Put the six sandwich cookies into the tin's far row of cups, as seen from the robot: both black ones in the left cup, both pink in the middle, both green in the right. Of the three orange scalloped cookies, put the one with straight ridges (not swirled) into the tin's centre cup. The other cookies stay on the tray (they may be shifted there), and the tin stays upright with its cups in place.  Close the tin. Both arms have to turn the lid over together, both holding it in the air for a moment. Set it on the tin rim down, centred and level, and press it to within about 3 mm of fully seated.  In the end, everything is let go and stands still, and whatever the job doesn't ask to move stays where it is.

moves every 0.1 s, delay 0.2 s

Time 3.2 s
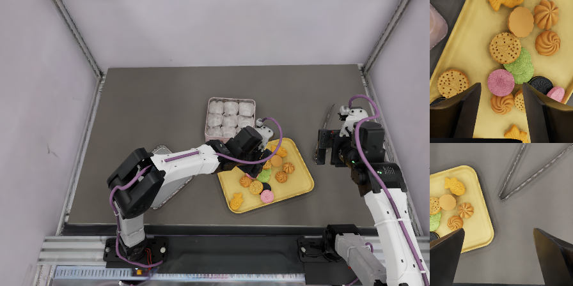C559 R582696360499566575600501500087 L524726364552575540571488430056

L492521496494492504500
L493518496495493503500
L495516496496495502500
L495516496497496502500
L496516496497497502500
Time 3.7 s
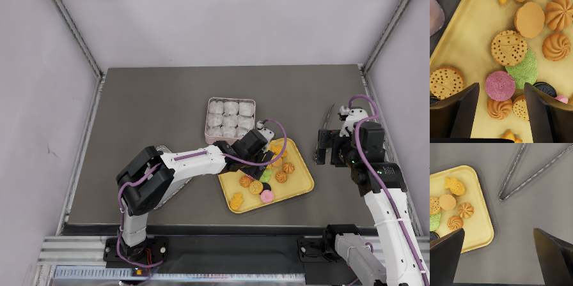C559 R582696360499566575600501500087 L524731363546579541577488437059

L496517496498497501500
L496517495498497501500
L495514495498497501500
L494513495497497501500
L493512495497497501500
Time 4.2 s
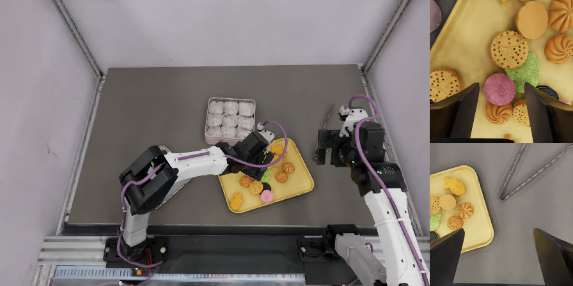C559 R582696360499566575600501500087 L524733363545579541577489437059

L492512495497497502500
L492513495497497502500
L491513495497497502500
L492511495497498502500
L495507497
